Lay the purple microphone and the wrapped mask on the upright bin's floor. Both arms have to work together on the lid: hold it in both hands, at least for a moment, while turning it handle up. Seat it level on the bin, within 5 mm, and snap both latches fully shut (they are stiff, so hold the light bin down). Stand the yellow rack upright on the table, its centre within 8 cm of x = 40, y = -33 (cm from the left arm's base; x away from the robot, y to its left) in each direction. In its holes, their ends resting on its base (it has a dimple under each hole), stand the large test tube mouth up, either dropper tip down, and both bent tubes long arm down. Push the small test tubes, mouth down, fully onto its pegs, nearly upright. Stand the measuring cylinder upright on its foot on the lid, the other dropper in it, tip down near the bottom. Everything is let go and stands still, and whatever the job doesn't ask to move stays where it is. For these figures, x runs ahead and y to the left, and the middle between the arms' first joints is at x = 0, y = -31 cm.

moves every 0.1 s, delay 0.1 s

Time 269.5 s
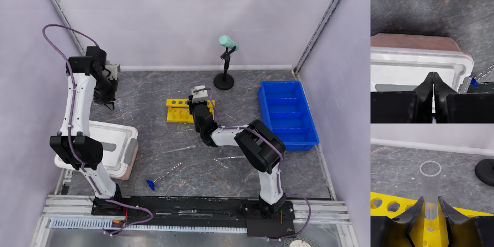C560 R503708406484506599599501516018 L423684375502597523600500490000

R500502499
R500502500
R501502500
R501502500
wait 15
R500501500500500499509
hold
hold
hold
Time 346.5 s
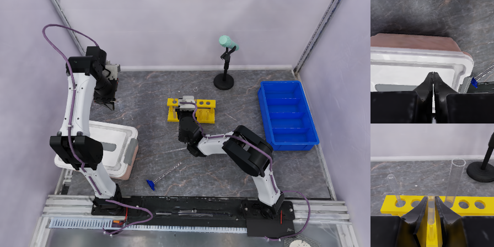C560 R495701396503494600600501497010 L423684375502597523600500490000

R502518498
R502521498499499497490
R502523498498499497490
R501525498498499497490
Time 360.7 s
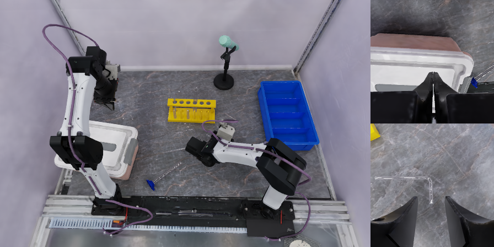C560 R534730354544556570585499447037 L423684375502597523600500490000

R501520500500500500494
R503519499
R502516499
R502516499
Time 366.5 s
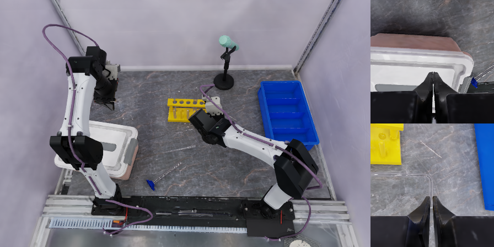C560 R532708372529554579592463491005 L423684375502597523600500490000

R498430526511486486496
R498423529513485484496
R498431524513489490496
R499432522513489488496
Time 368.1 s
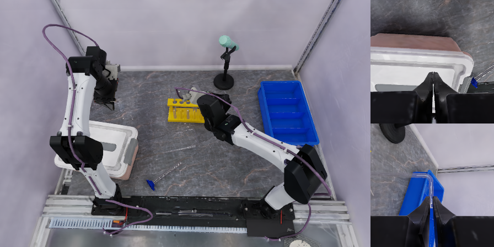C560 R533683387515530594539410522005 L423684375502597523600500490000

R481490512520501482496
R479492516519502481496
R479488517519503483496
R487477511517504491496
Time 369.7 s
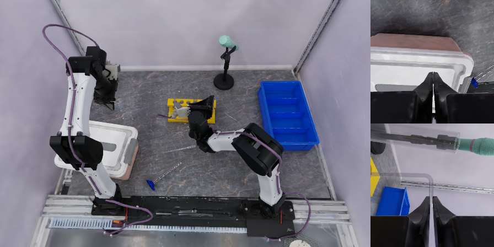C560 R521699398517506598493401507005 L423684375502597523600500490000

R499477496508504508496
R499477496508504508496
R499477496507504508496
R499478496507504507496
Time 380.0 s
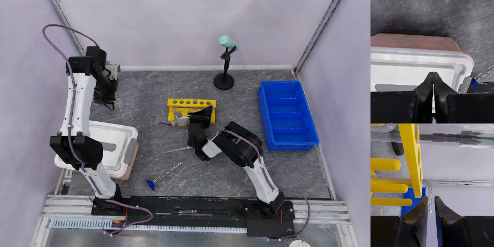C560 R521717396520502598498400503011 L423684375502597523600500490000

R496498480 L517495501504509496513
R494495473 L527494501507514494500
R496482472 L538498500509519492515
R498468475502502503500 L546502497512521490510
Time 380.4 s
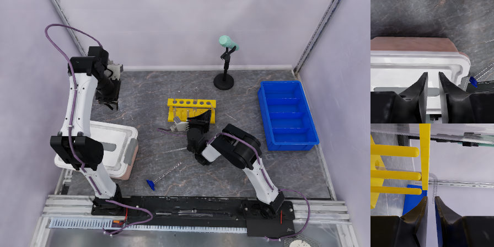C560 R519720391517504598495400505011 L426684375506597524599498484014

R504455481502502507500 L548507498514522489515
R508451483501501509500 L549510500515523488508
R509468488499501506500 L536506506513517491506
R511477486496498508500 L536508509514517491507
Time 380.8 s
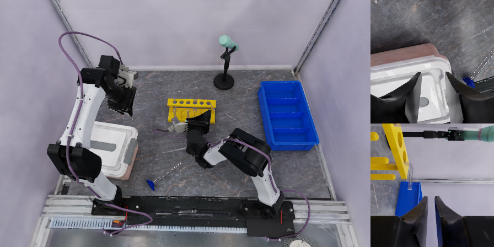C560 R518707385516502599502400501011 L439688371519594528593491465030

R513484484493495510500 L538511510514518490506
R512490485493495508500 L533510506512516492505
R512482483493494514500 L537509506513518490500
R511483481491492517500 L539509508515519489500
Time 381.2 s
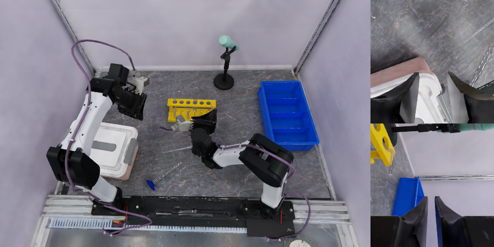C560 R523699381514505599511401504011 L448694370530590531586488451036

R509494483490493512500 L533508507513516491500
R511492481489493514500 L537510507513517490500
R510496481487494514500 L540510510515518490500
R508503483487494510500 L534509508513516491500
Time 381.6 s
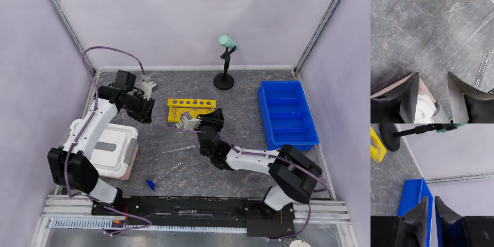C560 R526692376507511599526404509011 L456699370540586532578487438036

R512499481486496512500 L538510507513518490500
R513498480486496514500 L540510510515518489500
R512499483487497512500 L537509509513517490500
R513491482487498515500 L540511508514518489500
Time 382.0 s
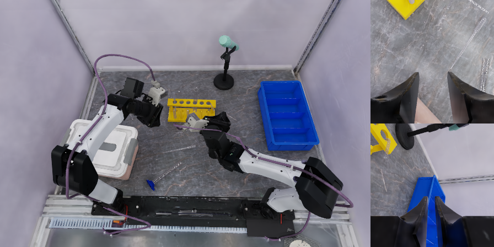C560 R530690370499522598537409521011 L465706371550581532567487427036

R514488481486499516500 L542510512515519488500
R513491483487500514500 L538512511513517489500
R516490482486501515500 L541516511512519490500
R517493482485502515500 L543518514512520489500
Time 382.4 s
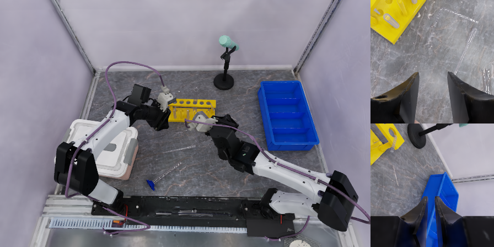C560 R532686365493530595549418530011 L474710372561573531555490417036

R515496485486502513500 L538516512511517490500
R516493482485502515500 L540519512511518490500
R517493479483502517500 L541518513512519489500
R514494483486502513500 L535511511511516490500
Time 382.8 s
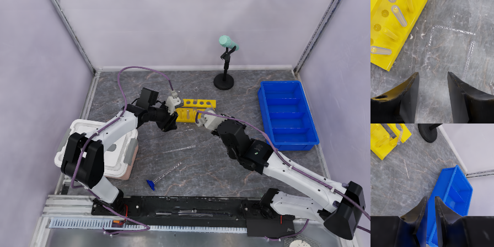C560 R536684360489540591559429538011 L484717375569567526542493409036

R516492480486503515500 L532514510510515491500
R516494477484504516500 L529514509509513492500
R519494474481505519500 L526518508508511493500
R521490473480507521500 L521525505506509494500
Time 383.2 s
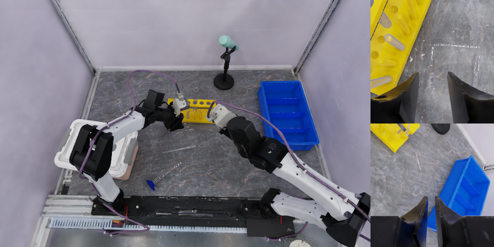C560 R540682356485549586569443545011 L491722378576561523531497405036

R520493471479507521500 L514521502504507495500
R518497470479506520500 L510515501504505496500
R512501475483504514500 L508506500504504496500
R509502476484504514500 L507502500503504496500
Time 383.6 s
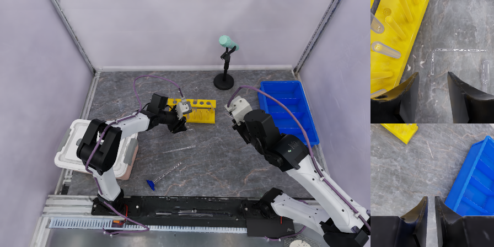C560 R547678350481558579582465546011 L494729379577560521528498404036

R507501478485504513500 L507502498502504497500
R508498481486504513500 L506501498501504497500
R509496483488505512500 L506502497501504498500
R506496483489504512500 L506502497501504498500
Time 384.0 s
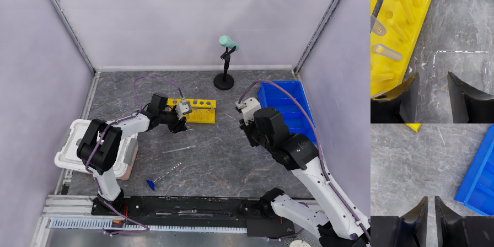C560 R549679345477565572587480545011 L494729379578558522527499404036

R505497484489504511500 L505502498501503498500
R505497485490504510500 L504502498
R504497487491503509500 L502502498
R503497487492502508500 L501501498
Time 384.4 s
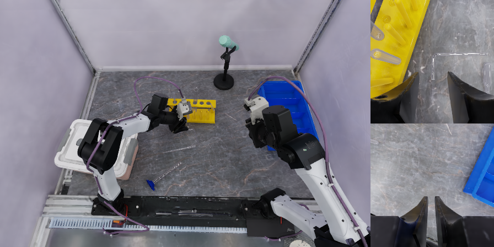C560 R552680343475569568590491542011 L495729379580557520525500403036

R502497490495502506500
R500495492497501505500
R499494493498501504500
R500494495498501503500
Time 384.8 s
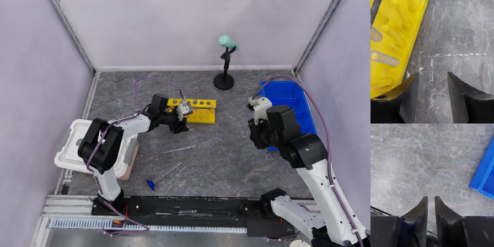C560 R552680341472571565591497542011 L496729379580556520524500403036

R501495496
R501494496
R501495497
R501498498
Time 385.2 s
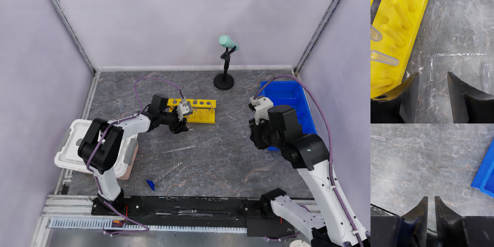C560 R552679340472571565591499541011 L496729379580556520524500403036

hold
hold
hold
hold
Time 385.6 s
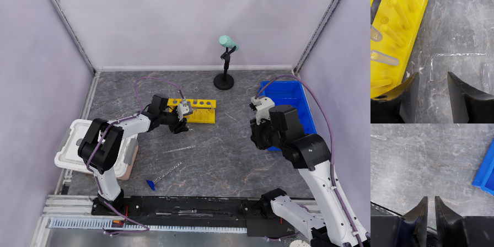C560 R552679339471571564591500540011 L496729379580556520524500403036

hold
L499504501
L499508501
L499515502500500500494
L500519504500500500494
L500518505
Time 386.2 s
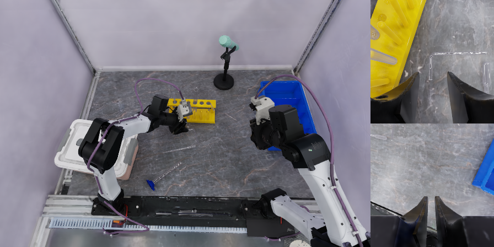C560 R552679339471572564591500540011 L496731378580557519524499403033

L500515505
L500510505
L500508505
L500506505
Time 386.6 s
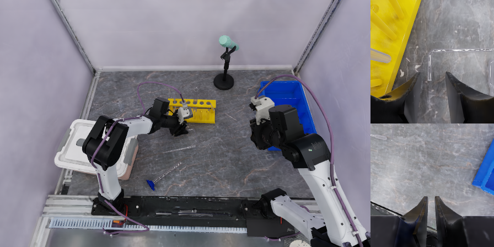C560 R552679339471572564591500540011 L496737378580558519524498403031

L500506505
L500507505
L500508504
L499508504
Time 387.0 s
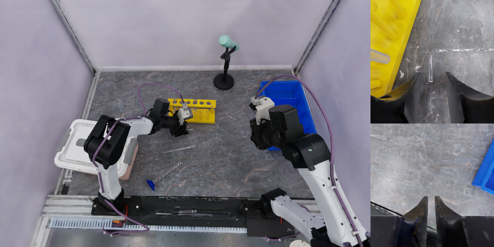C560 R552679339471572564591500540011 L496738378580557519524499403031

L499506504
L500503504
L500501504
L499501503
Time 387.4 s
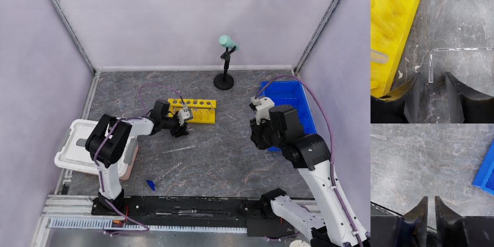C560 R552679339471572564591500540011 L496740379580557519524499403031

L499501503
L499501503
L500501502
hold
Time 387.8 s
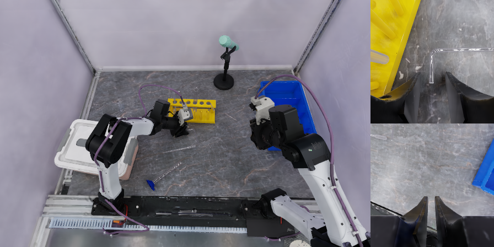C560 R552679339471572564591500540011 L496740379580557519524499403031

hold
hold
hold
L499501499499500500469
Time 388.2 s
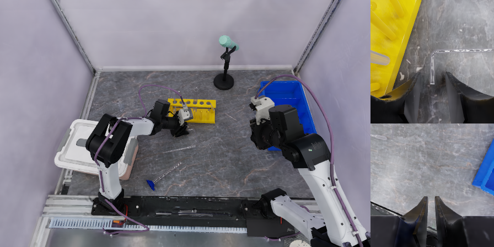C560 R552679339471571564591500540011 L496740379580556519524500403031

L499501499499500500469
L499501499499500501481
hold
hold
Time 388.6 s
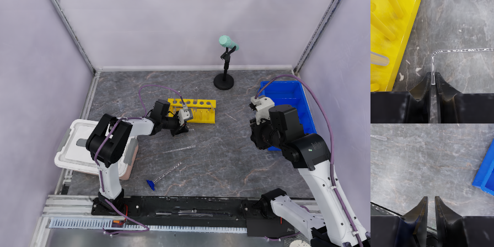C560 R552679340471571564591500540011 L496740379581556519523500403004

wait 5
L499496500
L499491500
L499478500500499501497
L499466500
L496455500505499501497
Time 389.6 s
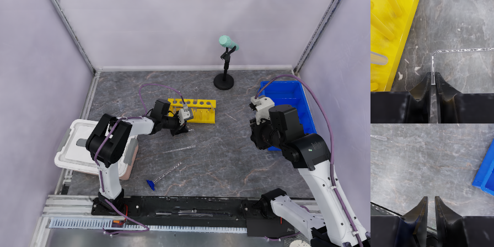C560 R552679340471571564591500540011 L496740378580558517523497403004

L496445504510499500497
L495440507515499500497
L494441508517499501497
L492444507518498502497
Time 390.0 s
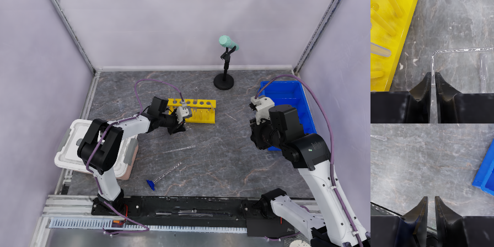C560 R552679340471571564591500540011 L493731376577560519524500403004

L492446507518498502497
L492445506519499503497
L492444505520499503497
L490436504522499504497
